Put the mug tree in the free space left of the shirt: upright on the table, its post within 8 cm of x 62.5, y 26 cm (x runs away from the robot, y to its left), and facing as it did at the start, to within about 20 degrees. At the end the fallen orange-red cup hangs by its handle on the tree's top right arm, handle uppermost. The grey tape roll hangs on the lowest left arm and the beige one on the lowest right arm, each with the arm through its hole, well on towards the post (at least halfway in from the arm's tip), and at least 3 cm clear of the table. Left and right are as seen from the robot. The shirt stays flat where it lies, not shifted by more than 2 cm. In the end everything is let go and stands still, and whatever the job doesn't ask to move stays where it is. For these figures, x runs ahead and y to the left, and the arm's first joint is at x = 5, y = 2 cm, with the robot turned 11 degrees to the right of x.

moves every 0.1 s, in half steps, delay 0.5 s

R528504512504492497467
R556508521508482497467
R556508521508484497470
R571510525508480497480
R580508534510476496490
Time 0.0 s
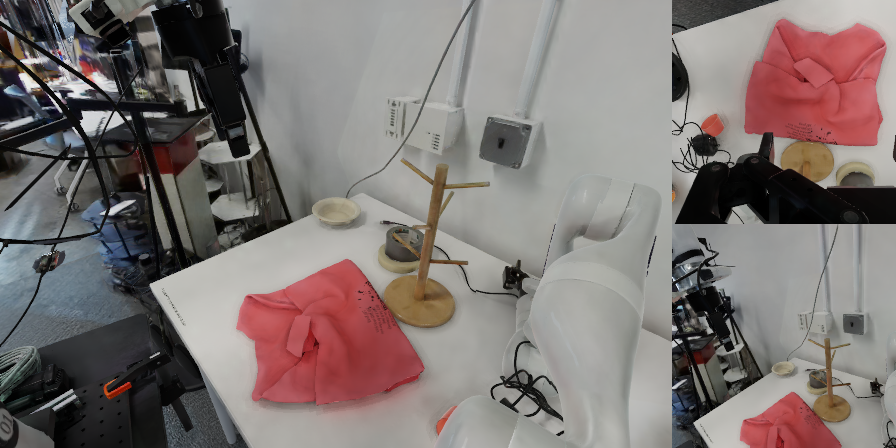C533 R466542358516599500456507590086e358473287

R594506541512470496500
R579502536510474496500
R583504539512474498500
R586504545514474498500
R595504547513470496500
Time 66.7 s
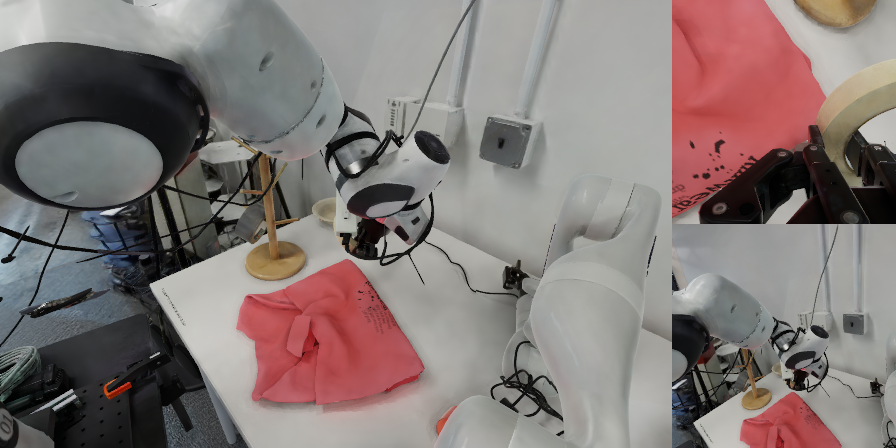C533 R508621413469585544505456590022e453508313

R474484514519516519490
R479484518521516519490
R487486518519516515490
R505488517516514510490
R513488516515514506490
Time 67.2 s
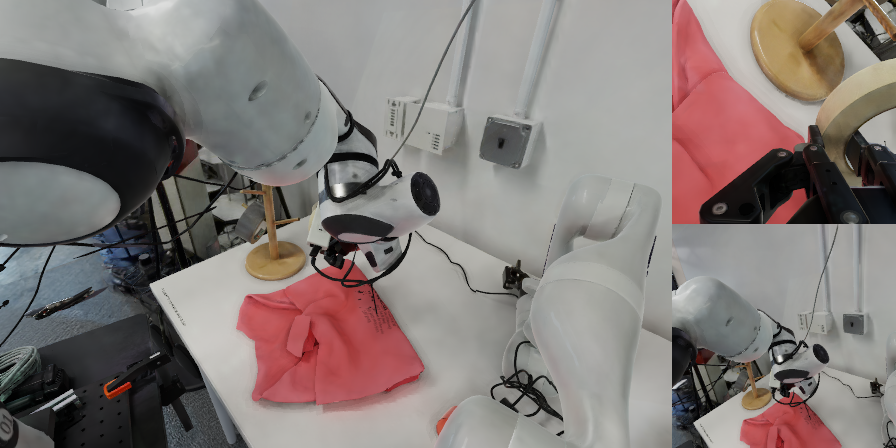C533 R491619411454569557526449582022e454507302

R517488517513514504490
R517488519513514504490
R517488519513514504490
R519488519513514504490
R519488517513514504490
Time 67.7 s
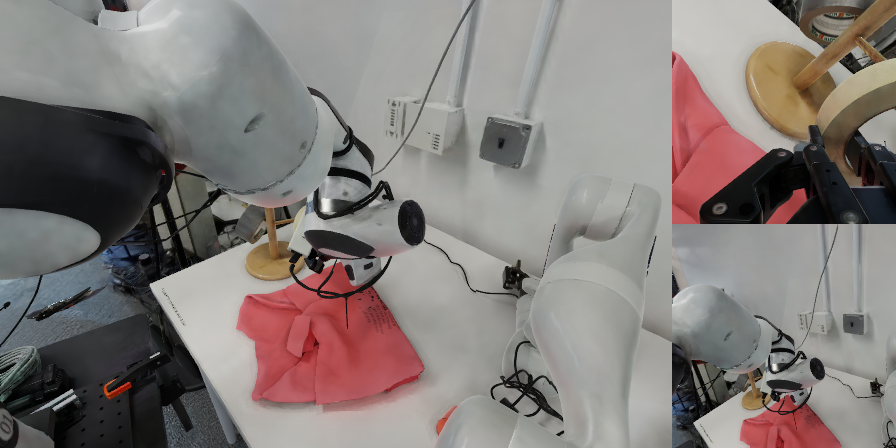C533 R481619411449558563536448577022e454507297

R523488517512512502490
R529488518512512500490
R535488517510510496490
R539488518508510497490
R541488518507510495490
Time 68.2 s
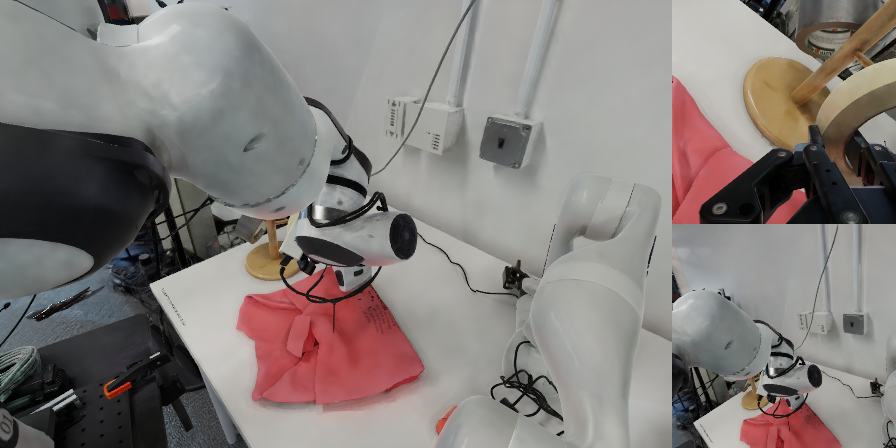C533 R477619411448553567542448574022e455508295

R541488518507510495490
R537490514508508497490
R528492512506506499490
R520496509
R509500507
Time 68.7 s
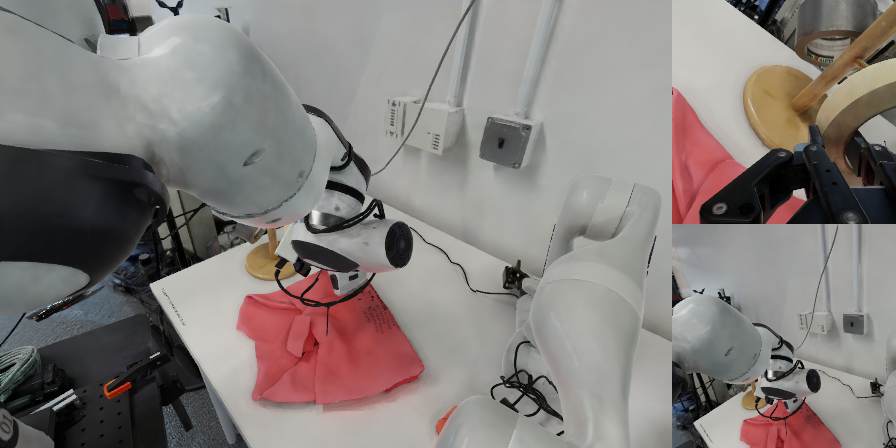C533 R476619411448551568544447573022e455509293

R503502506
hold
hold
hold
hold
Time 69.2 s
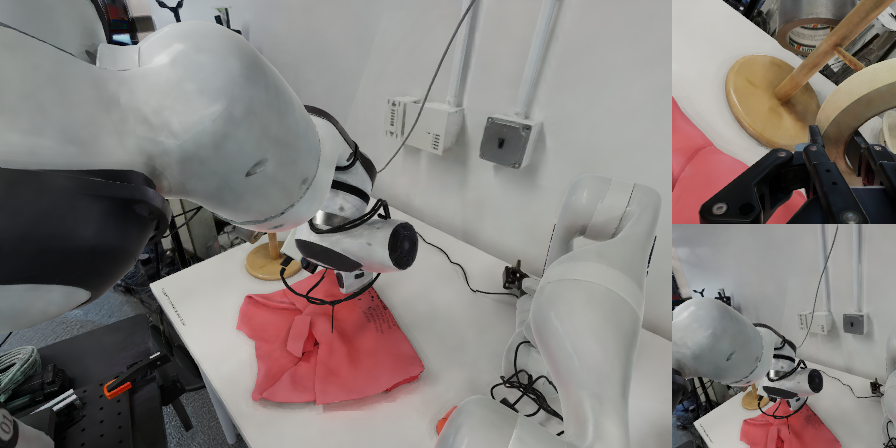C533 R480617413452550572546444569022e456510292

hold
R479512507498494498490
R462522516498490498490
R441534526498484498490
R430544530495482497490
R429550526495482497490
R438550518493484497490
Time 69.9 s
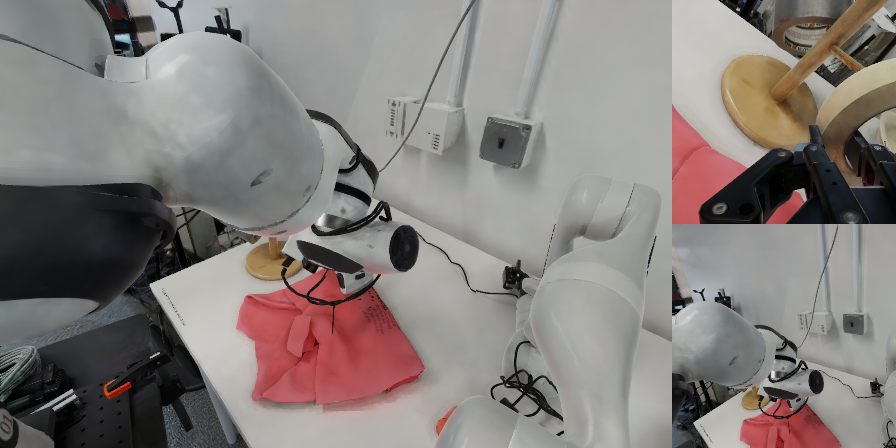C533 R481617414451549572546444569022e456512292

R447546509495486497490
R467536497495488497490
R475532494495490495490
R480532491495490495490
R481530493495492495490
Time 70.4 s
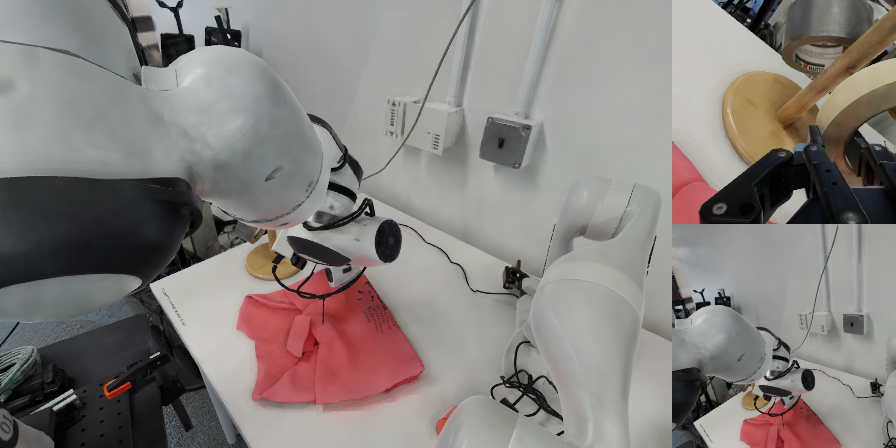C533 R471621421446549569541444572022e458513297

R479530493495492497490
R483528493495492497490
R484530490495494497490
R488532490495494497490
R490534489495494497490
